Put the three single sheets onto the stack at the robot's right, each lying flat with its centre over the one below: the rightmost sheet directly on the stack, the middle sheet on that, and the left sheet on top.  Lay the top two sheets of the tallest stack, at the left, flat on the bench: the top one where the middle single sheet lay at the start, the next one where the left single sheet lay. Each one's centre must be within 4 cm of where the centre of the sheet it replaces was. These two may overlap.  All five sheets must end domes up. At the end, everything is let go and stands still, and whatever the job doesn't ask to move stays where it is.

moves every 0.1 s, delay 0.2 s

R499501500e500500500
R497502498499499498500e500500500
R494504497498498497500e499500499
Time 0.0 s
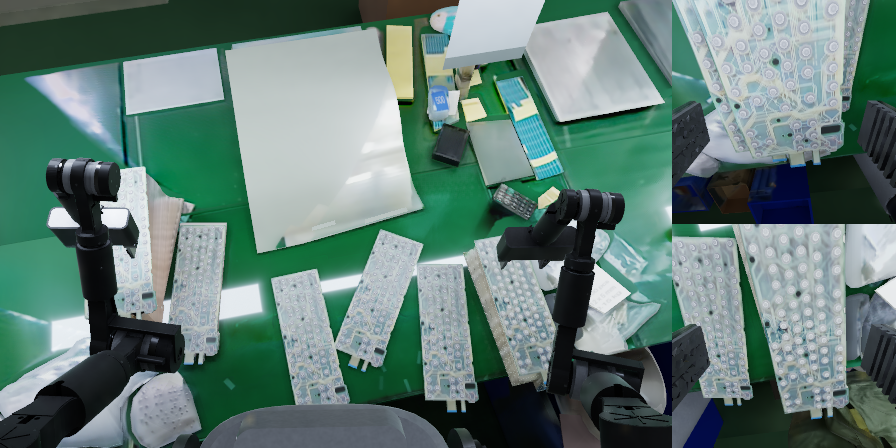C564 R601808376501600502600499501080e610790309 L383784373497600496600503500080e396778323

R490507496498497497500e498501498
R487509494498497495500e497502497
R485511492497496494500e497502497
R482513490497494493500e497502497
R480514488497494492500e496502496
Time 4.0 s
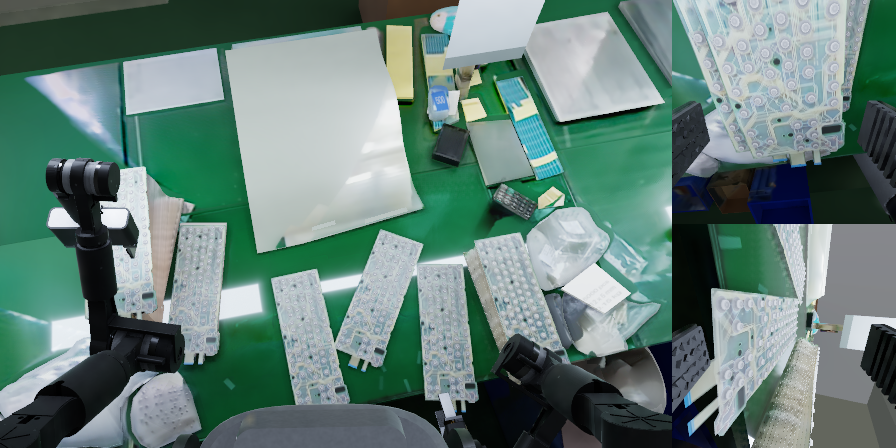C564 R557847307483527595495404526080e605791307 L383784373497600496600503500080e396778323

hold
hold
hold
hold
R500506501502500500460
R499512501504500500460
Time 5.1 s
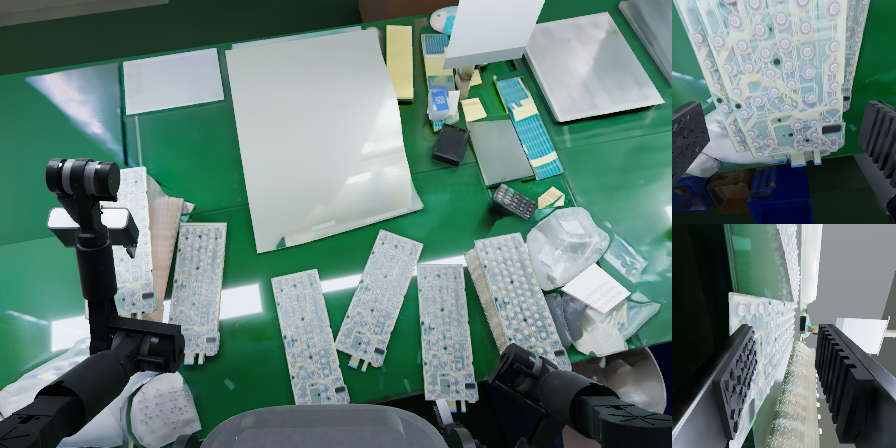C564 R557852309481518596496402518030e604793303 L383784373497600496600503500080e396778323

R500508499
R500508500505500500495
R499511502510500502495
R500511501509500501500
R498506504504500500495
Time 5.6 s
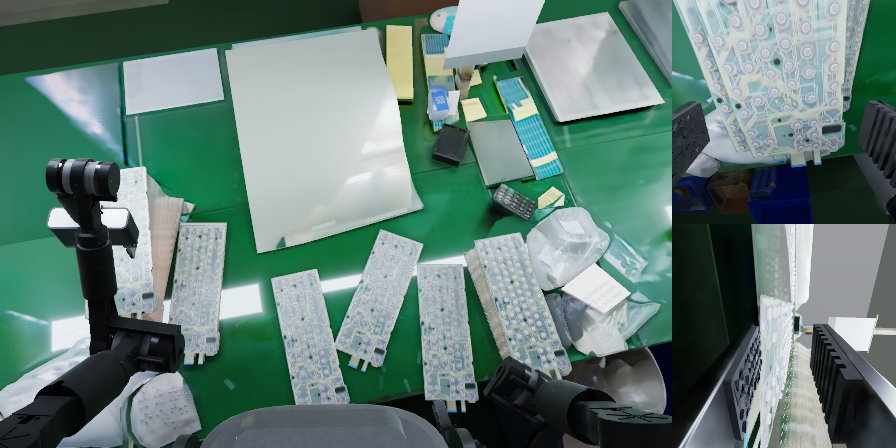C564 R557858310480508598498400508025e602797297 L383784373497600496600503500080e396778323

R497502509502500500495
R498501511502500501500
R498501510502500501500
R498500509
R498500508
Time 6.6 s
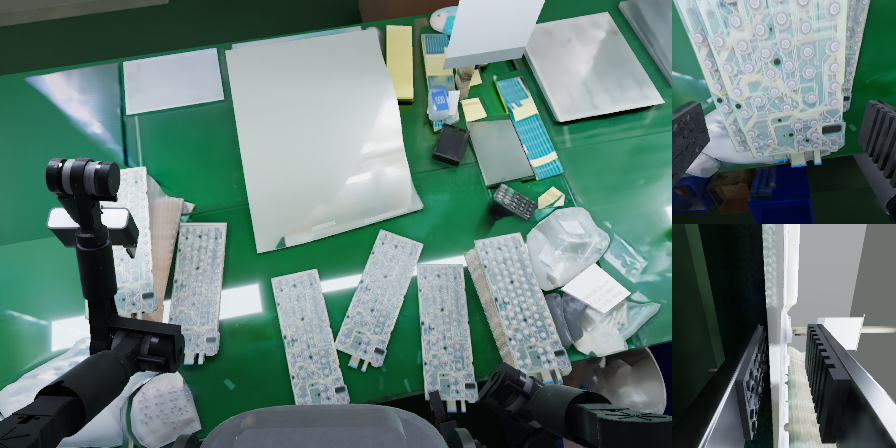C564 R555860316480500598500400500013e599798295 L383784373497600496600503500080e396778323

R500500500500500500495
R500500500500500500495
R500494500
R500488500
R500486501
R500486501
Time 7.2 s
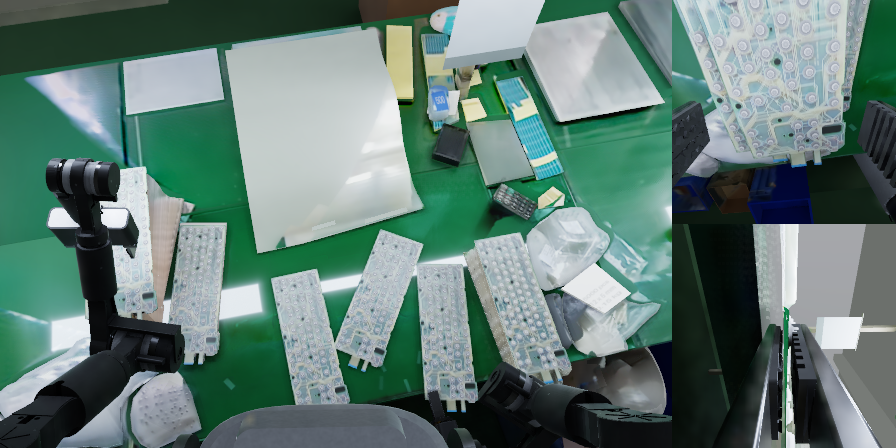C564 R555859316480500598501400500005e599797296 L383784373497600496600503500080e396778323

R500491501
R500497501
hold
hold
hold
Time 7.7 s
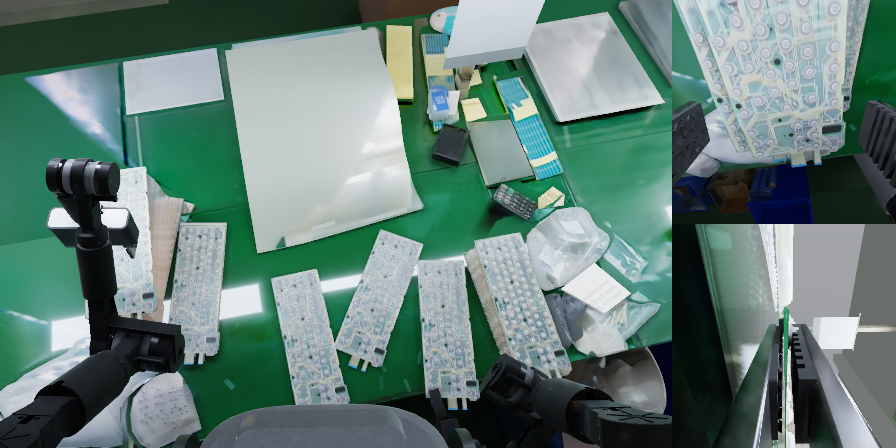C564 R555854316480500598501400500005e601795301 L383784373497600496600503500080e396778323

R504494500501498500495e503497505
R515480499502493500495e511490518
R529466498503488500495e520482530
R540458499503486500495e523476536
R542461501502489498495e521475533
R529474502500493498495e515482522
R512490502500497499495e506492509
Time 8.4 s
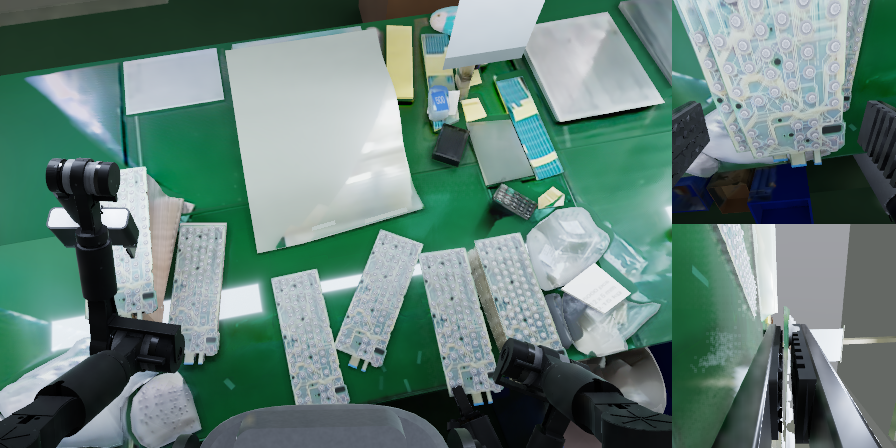C564 R570837315463495593501400496005e607788311 L383784373497600496600503500080e396778323

R503498501
hold
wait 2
R520502508499500500495e518493503
R565502523496500500495e558474509
R600496531494502499495e585456509
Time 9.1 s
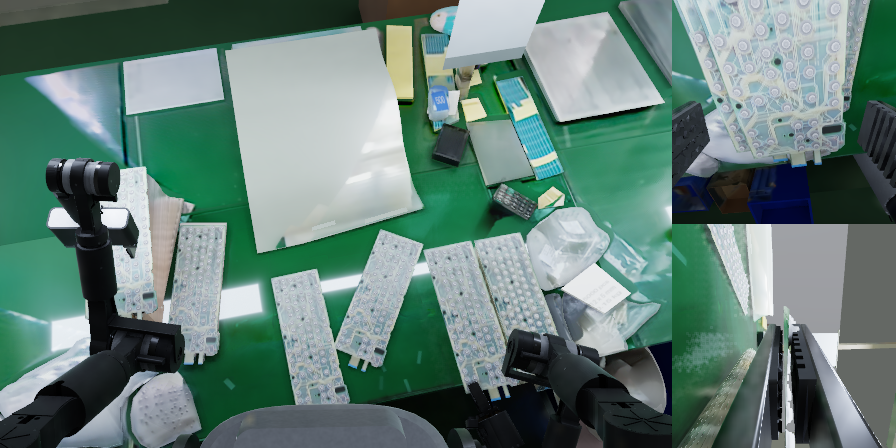C564 R574835316460496592501400496005e613783316 L383784373497600496600503500080e396778323

R588492525495503497495e571458504
R543494511498502497495e533479501
R512497503
hold
hold
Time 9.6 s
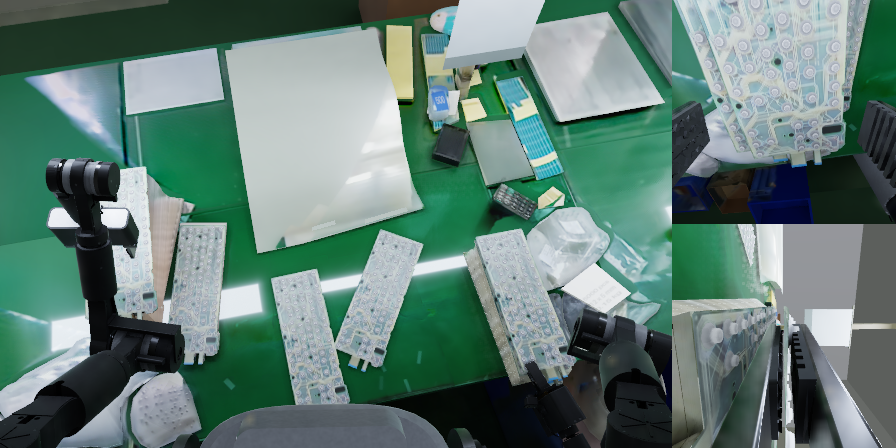C564 R606833326461503592499400503005e638770319 L383784373497600496600503500080e396778323

hold
R500504500
R500508500498500500495
R500505500493500499514
R500500501490500498509
R500496501486500498508
R501495500483499498500
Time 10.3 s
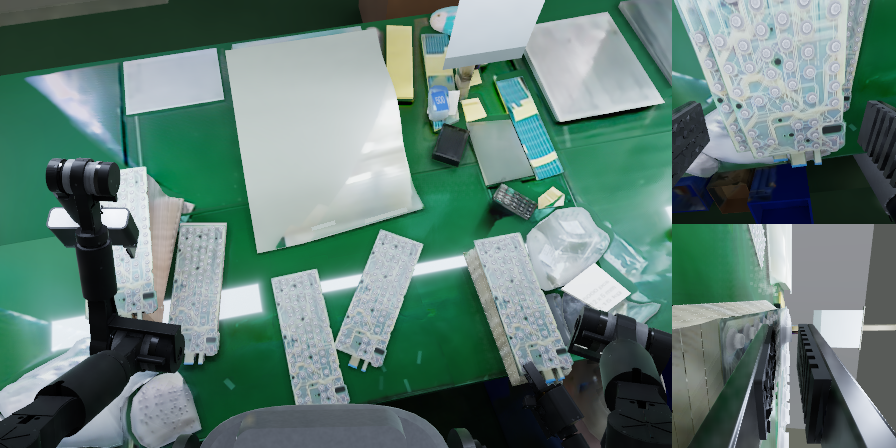C564 R605836326461510592498401510013e638768320 L383784373497600496600503500080e396778323

R501496502483499498500
R501497502483499497500
R501497501484498498500
R501497501485498499500
R502496498492499499510
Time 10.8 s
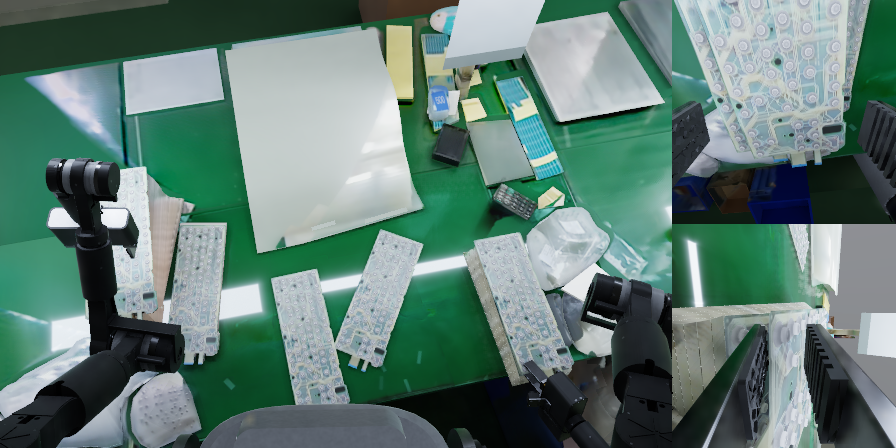C564 R605836325461541582492409541019e640753331 L383784373497600496600503500080e396778323

R503495496499500500510
R503499492
R502500491
R502499492500499500500
R502499493
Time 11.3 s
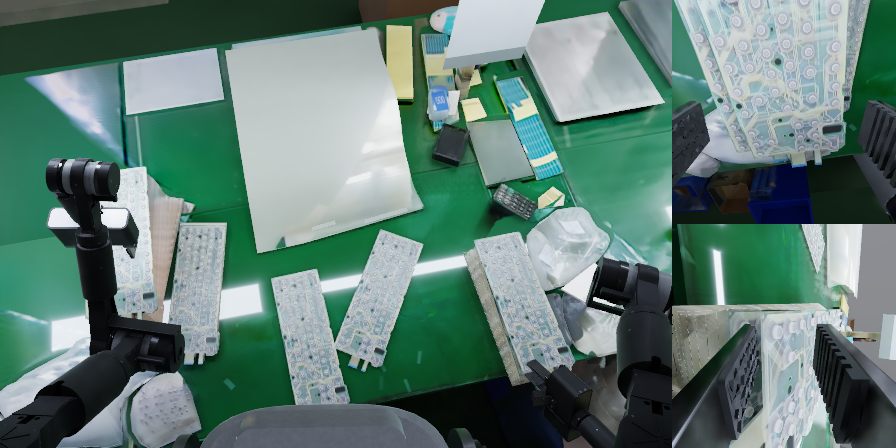C564 R607834324460549577491414550029e641745335 L383784373497600496600503500080e396778323

R503500494
R502500496
R502494496502500500511
R502489495505500501511
R502488494505500501500
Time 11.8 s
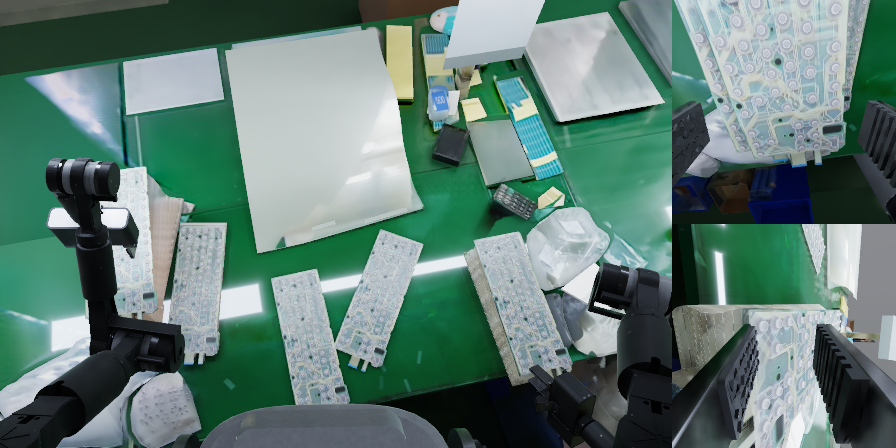C564 R607833321459548578491413549033e642747333 L383784373497600496600503500080e396778323

R502493494
R501498497
hold
hold
hold
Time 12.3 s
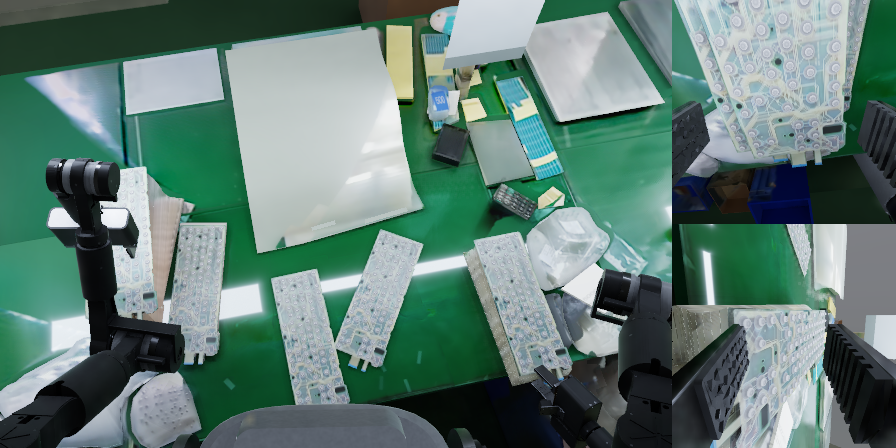C564 R608829319459544580492411544039e642749332 L383784373497600496600503500080e396778323

R492501506502500500500e494502503
R471501522505502499500e479504511
R444499538506504498500e460504520
R425495543506504499500e447502525
R418489537505503500500e442500523
R427487526503502500500e448498518
R449489514e466497511
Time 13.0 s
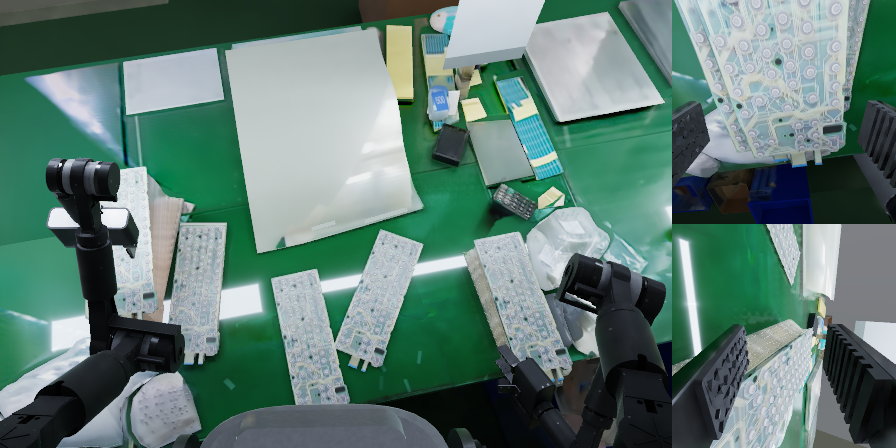C564 R585829333466539586490408538039e628751338 L383784373497600496600503500080e396778323

R479495505e486498505
R495498501
hold
hold
hold
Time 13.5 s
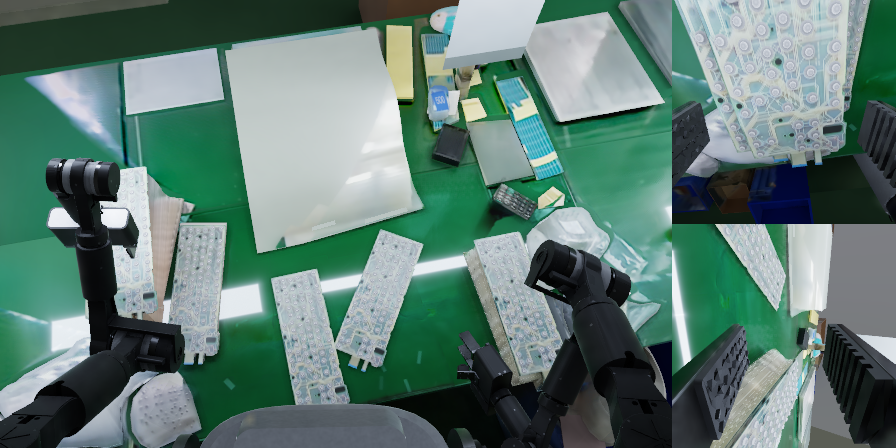C564 R568825338467537587491407536039e614750342 L383784373497600496600503500080e396778323

R494505503499500499500e497500500
R479517511498501496500e490503501
R459530520497502493500e481506500
R443538526494503492500e474508500
R432538528490504494500e470507500
R428533526487504496500e469506499
R430524521487504499500e471506499
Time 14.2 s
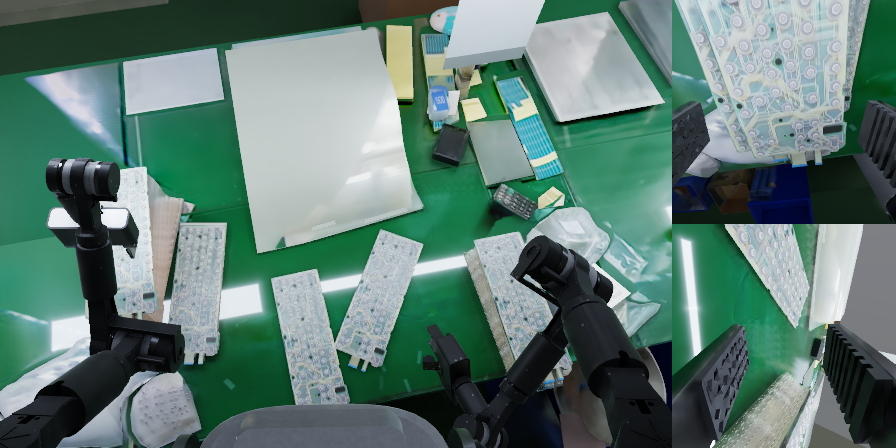C564 R550840346474548584481412545039e606752342 L383784373497600496600503500080e396778323

R440515514489503502500e475505498
R462507509493503502500e484503499
R485501503e494501499
R497499501
hold
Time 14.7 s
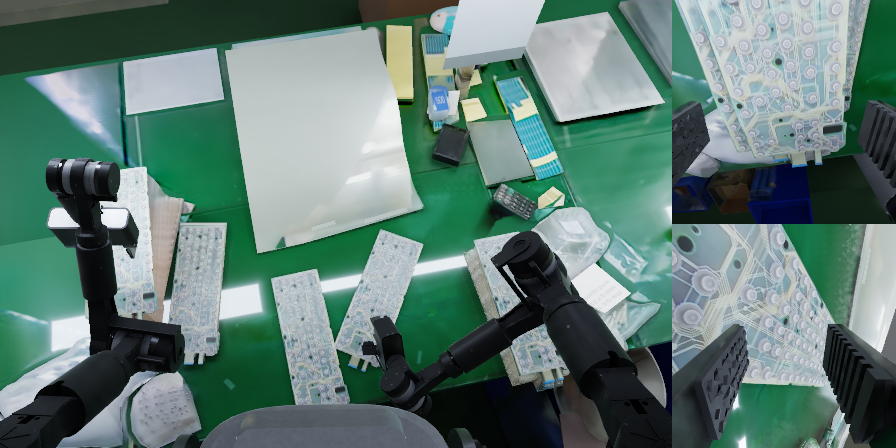C564 R522850353479564574483423562039e595755342 L383784373497600496600503500080e396778323

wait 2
R499506499
R499512500
R499511499
R500506499
R500504499
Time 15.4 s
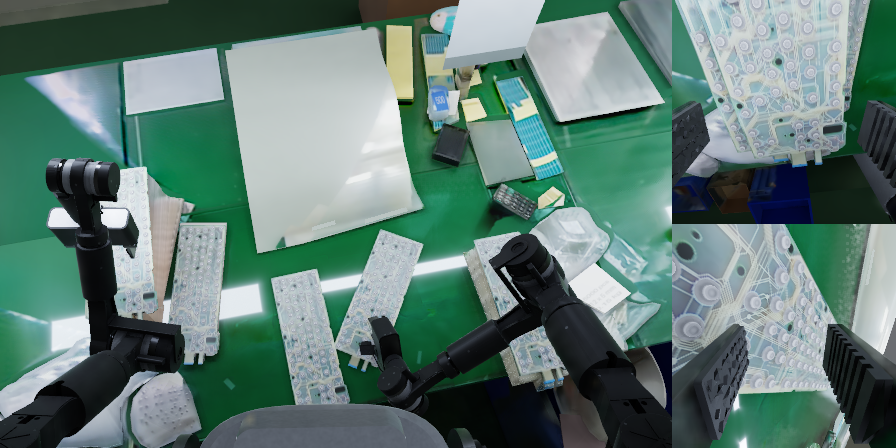C564 R521852354479564574483423562039e594756341 L383784373497600496600503500080e396778323

R500504499
R500505499
R500505500
R500504500
R501502498
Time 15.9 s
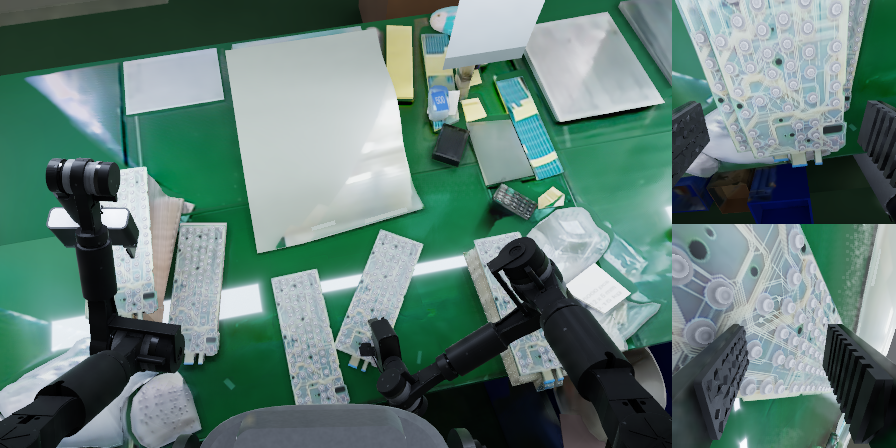C564 R521855354480564574482423562039e594758340 L383784373497600496600503500080e396778323

R501501495
R502501490
R503501487
R504501485
R503501486
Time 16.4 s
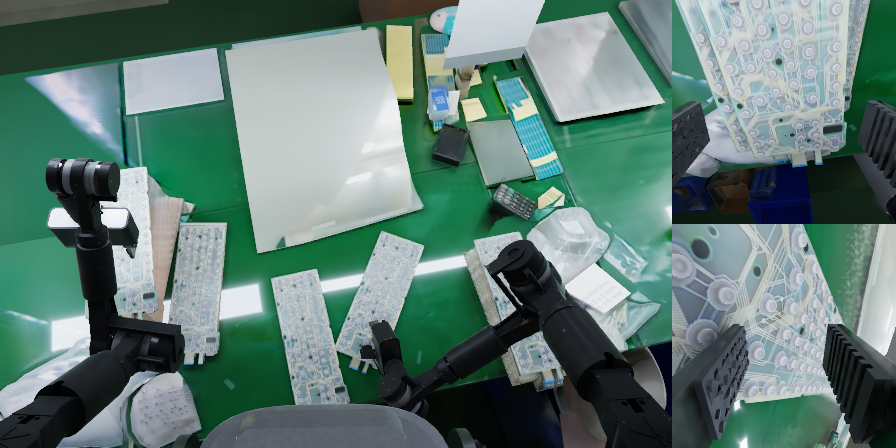C564 R522855351480563575483423561039e593759339 L383784373497600496600503500080e396778323

R503502486
R503501486
R504501485
R504502484
R503502488
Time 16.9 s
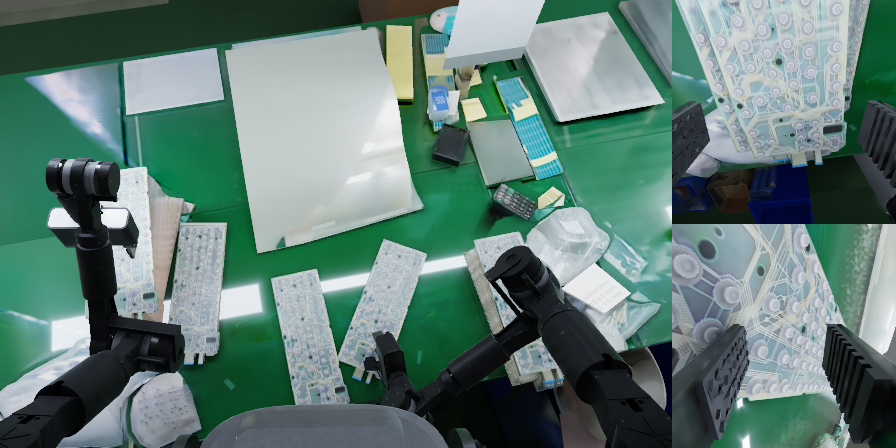C564 R524855344480563575483423561039e594762337 L383784373497600496600503500080e396778323

R503501488
R503501486
R503502484
R504501484
R503501488
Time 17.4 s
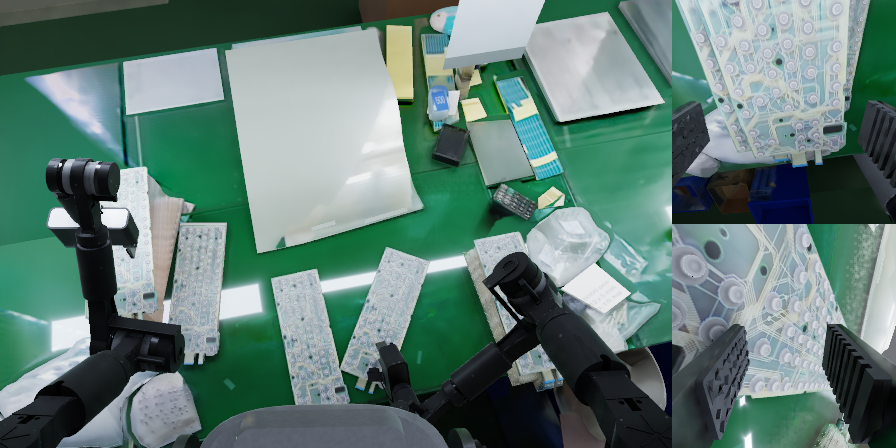C564 R526855338480563575483423561039e594765335 L383784373497600496600503500080e396778323

R503502488
R503501486
R503501485
R504502486
R503502487
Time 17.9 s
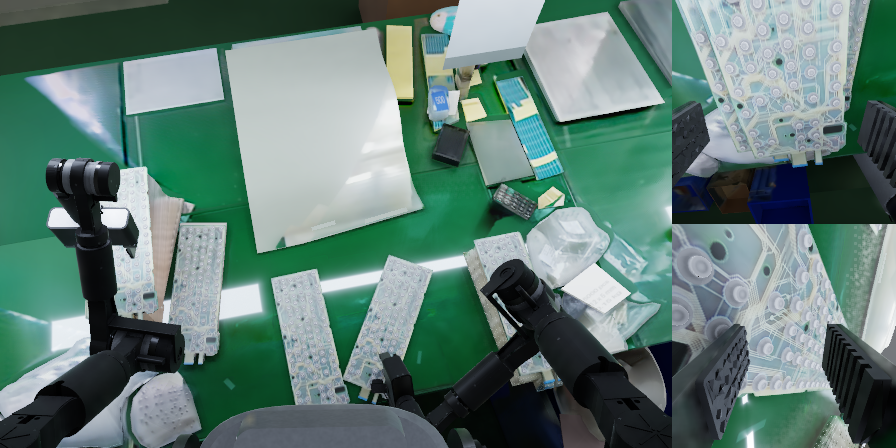C564 R528855332480563575483423561039e593768333 L383784373497600496600503500080e396778323

R502501488
R502501489
R503502490
R503501491
R502501492
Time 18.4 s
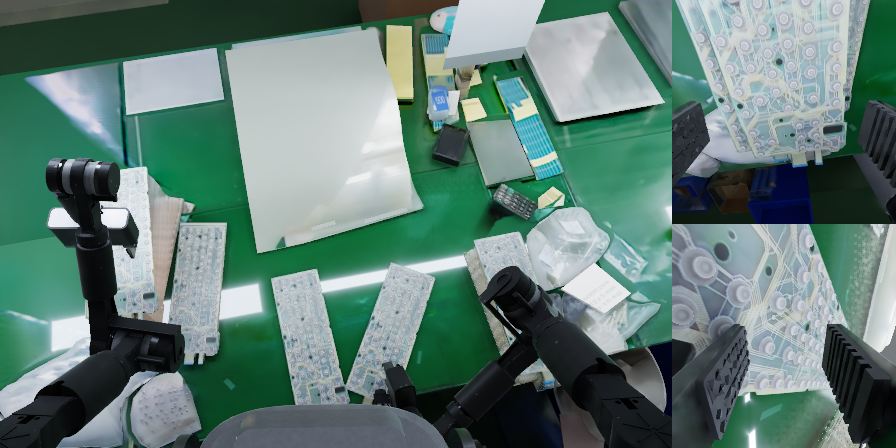C564 R529855327479563575483423561039e593770331 L383784373497600496600503500080e396778323

R501501492
R502501493
R502501494
R501501494
R501501495
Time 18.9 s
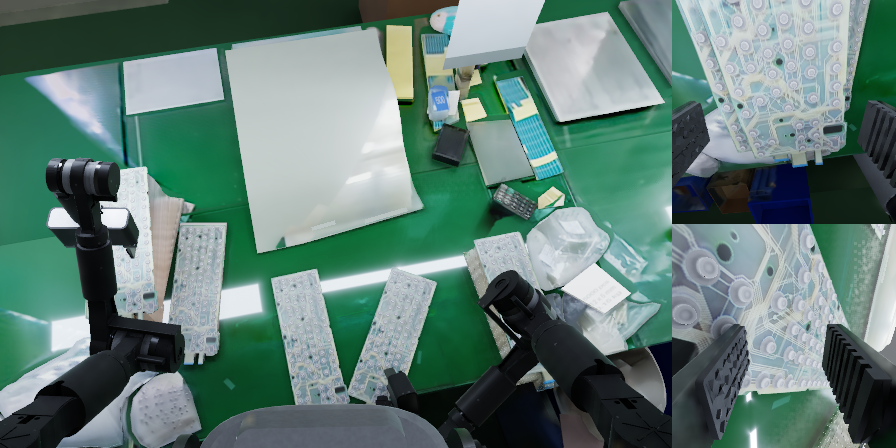C564 R530855323479563575483423561039e593772330 L383784373497600496600503500080e396778323

R501496496
R500489498
R500490500
R500495501
hold
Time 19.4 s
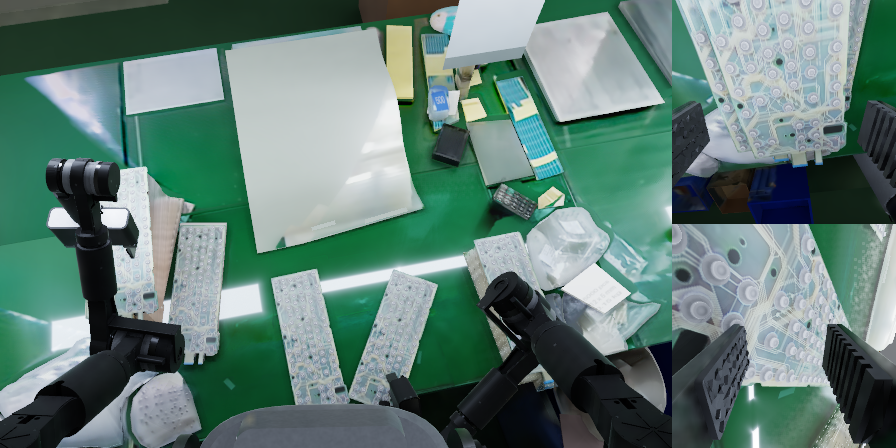C564 R531854321479565574483424562039e593772329 L383784373497600496600503500080e396778323

hold
hold
R500500494503501501492
R500500488506502502492
R500502485505502502500
R499503485505503501500
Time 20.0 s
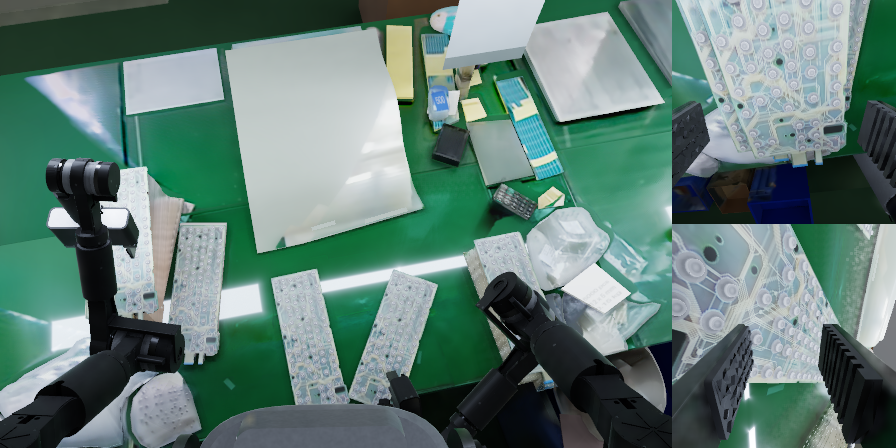C564 R531852321480561577484421559034e592773329 L383784373497600496600503500080e396778323

R499502485506503501500
R499502485504502502500
R500501485505503502500e499519478
R499500485507503501500e498521473
R501503488504502500500
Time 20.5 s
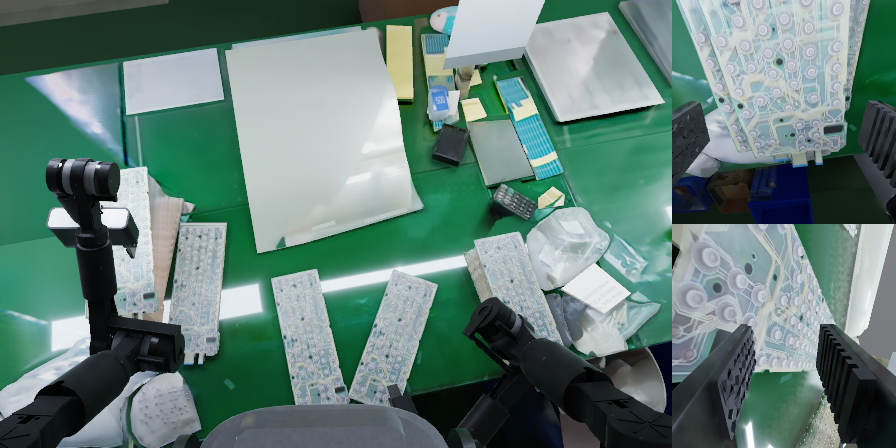C564 R531852314482551584489414550032e588782319 L383784373497600496600503500080e396778323

R500502488505502501500
R499499486507503502500
R499501488504502501500
R499502489505502501500e502513478
R500502487507504501500e501517471
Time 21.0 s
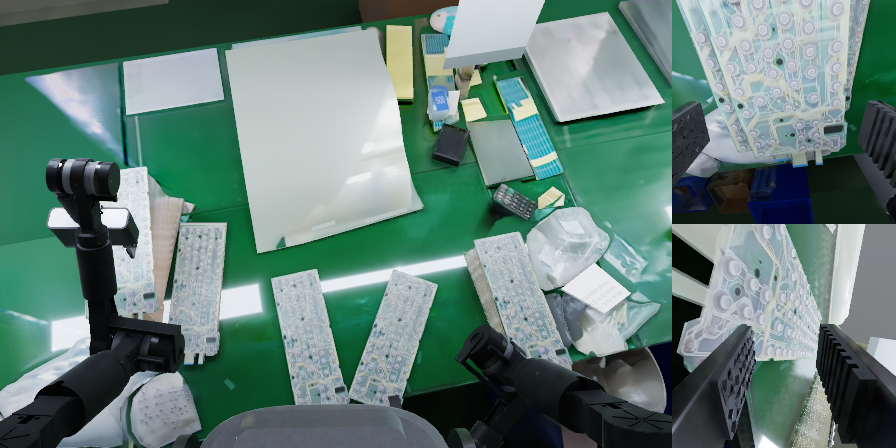C564 R531852309485541590493409540032e586790309 L383784373497600496600503500080e396778323

R502504488504503500500
R500503488505502501500
R500502486507503501500
R499502489504502501500
R499504492505502501500e503510478
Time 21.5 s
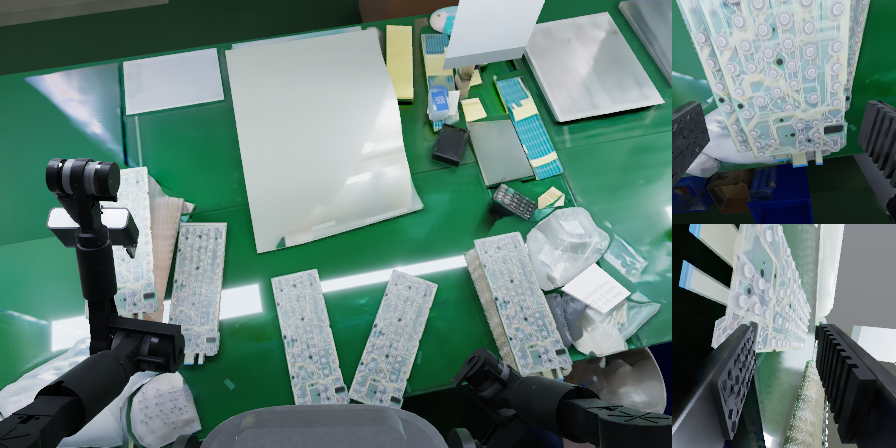C564 R531852304490529595497404529032e585796298 L383784373497600496600503500080e396778323

R500507493508503500500e503512470
R503510490508504500500
R501509490508503501500
R500511495509501500492
R500513499510501500492
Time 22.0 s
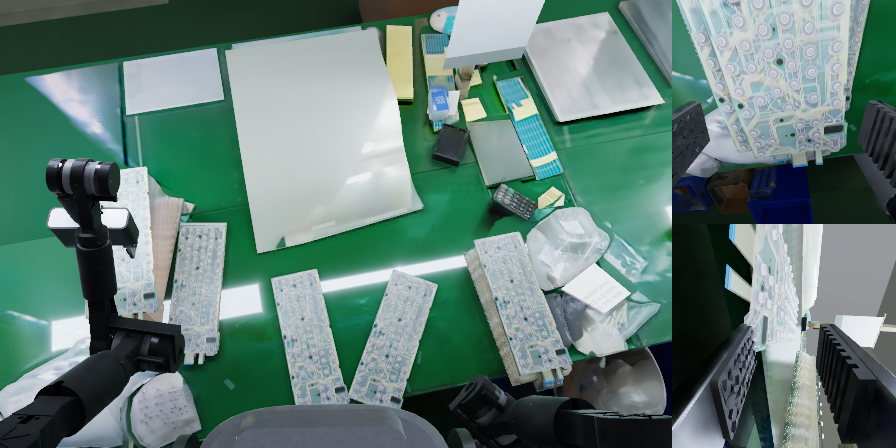C564 R531855300494516599499401516032e583801285 L383784373497600496600503500080e396778323

R500511500509500500500e497506473
R499506505505500500494e503503485
R501503510501501500495
R501501512501500500500
R501500512
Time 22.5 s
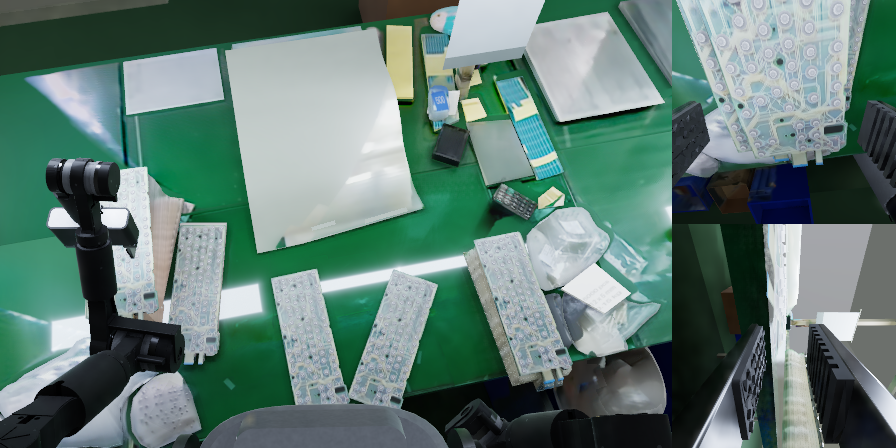C564 R531860301495502600500400502021e581803275 L383784373497600496600503500080e396778323

R500500510502500500500
R500501510e504501497
R500500509e506501498
R503501507
R501501505
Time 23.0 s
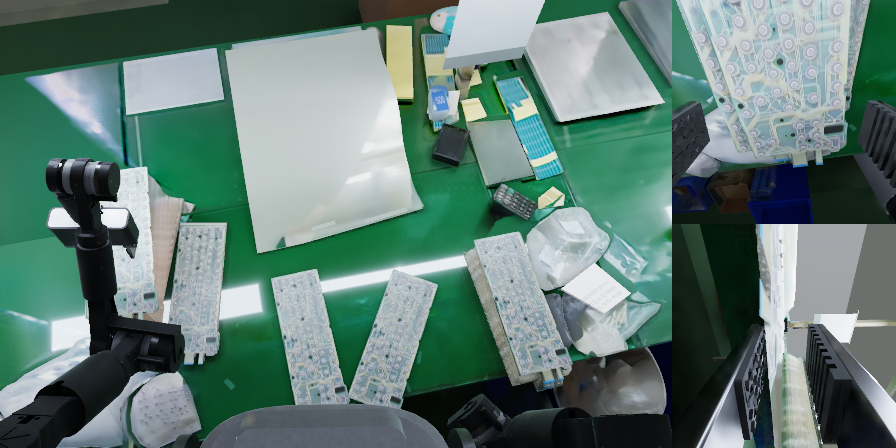C564 R530860306494500600500400500021e581803276 L383784373497600496600503500080e396778323

R500500503500500501479
R500500501500500501479
R500500500500500500495
R500500500500500500495
R500500500500500500495
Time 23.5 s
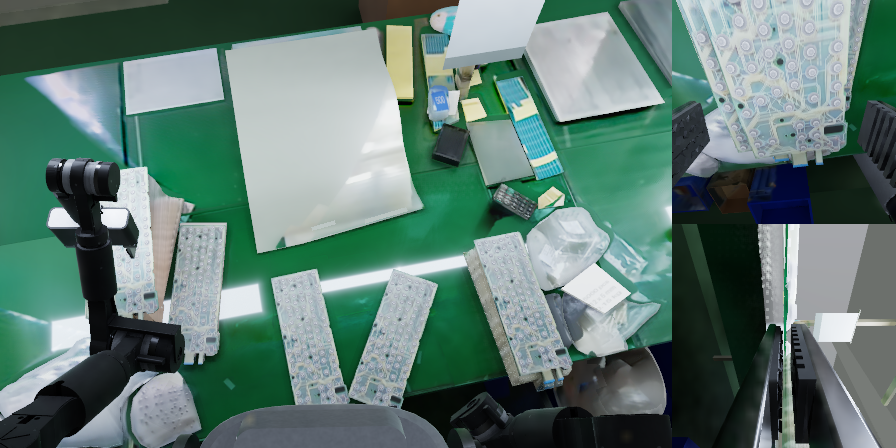C564 R530860308495500600500400500005e583803277 L383784373497600496600503500080e396778323

R500494500
R500488500
R500486501e510500504
R500486501e511500504
R503493500
R501498501
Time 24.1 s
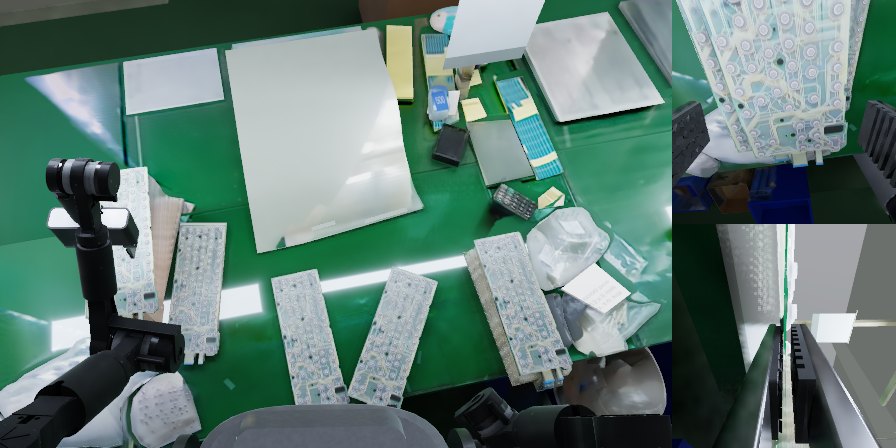C564 R530855308494500600500400500005e585803279 L383784373497600496600503500080e396778323

hold
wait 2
R505497502501499500495e505499504
R519490507503495502495e519496517
R538481513505491502495e537490534
R557474517506489502495e552482546
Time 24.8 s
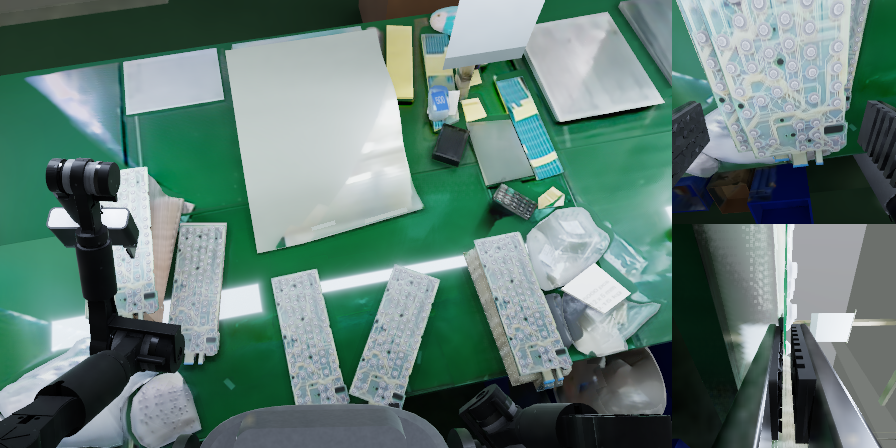C564 R533852309492499600502400499005e592800285 L383784373497600496600503500080e396778323

R574467519504488501495e561472553
R584462519501489499495e565462555
R588459518499491498495e564456549
R581458514498494497495e556455539
R565464510498498496495e543462527
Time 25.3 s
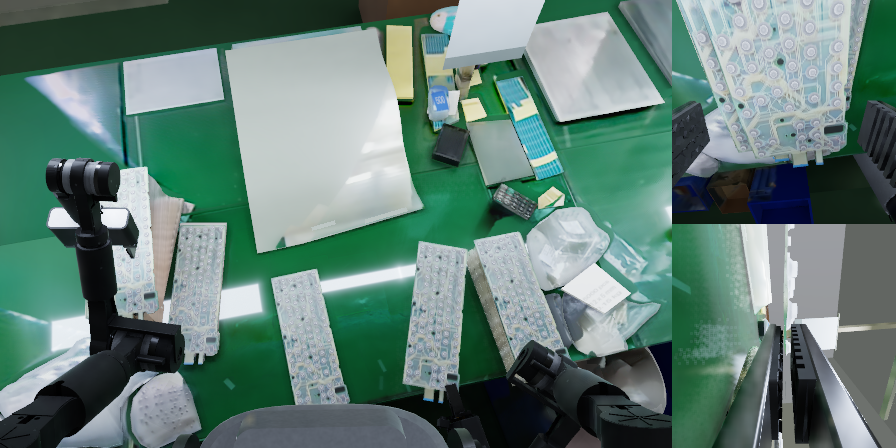C564 R570834317472494596505400495005e616788306 L383784373497600496600503500080e396778323

R540478505498499497495e526475515
R517491503e511489506
R504498501
hold
hold
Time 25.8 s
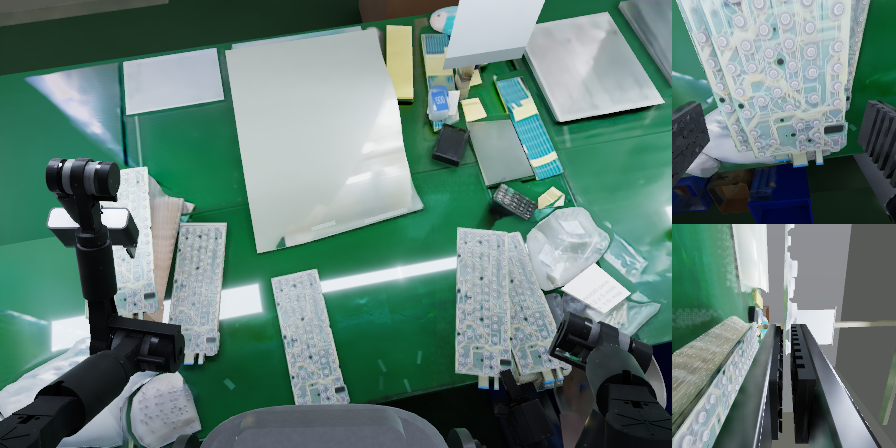C564 R588823320469497595501400497005e632775317 L383784373497600496600503500080e396778323

hold
R504501502500499501495e504498500
R516506506501496501495e513492500
R533510511502492501495e525485499
R548512514501489500495e534478498
R559513515500488498495e538474497
R563512514498488496495e538472495
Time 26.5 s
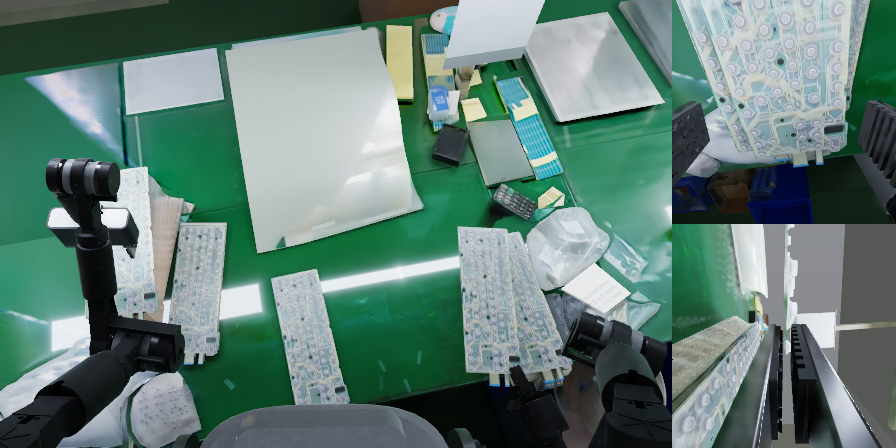C564 R597827323461495592505400497005e638771317 L383784373497600496600503500080e396778323

R561509511496489495495e535473494
R552505507496492496495e527478494
R534502504498496497495e517486495
R513500502e507494498
R503499501
